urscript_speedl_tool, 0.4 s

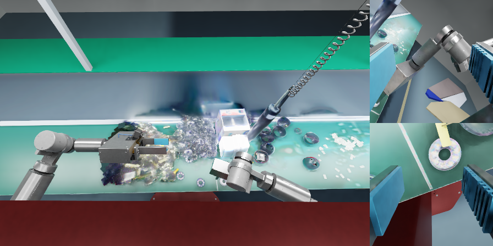R 177 760 139, 1 100 -1, 93 -1 -36, 48. L -66 469 187, 100 0 0, 0 -70 -71, 58. Base. Head 0 60. Camera 835, 0 87 50, 100 0 0

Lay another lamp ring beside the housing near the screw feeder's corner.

speedl(in_tool([-0.080, -0.198, 0.068, 0.00, 0.00, -0.78]), a=5) # right
rq_move(91) # right
speedl(in_tool([0.000, 0.000, 0.000, 0.00, 0.00, 0.00]), a=5) # left
rq_move(56) # left
set_base([0.000, 0.000, 0.000])
set_head([0.00, 0.00])
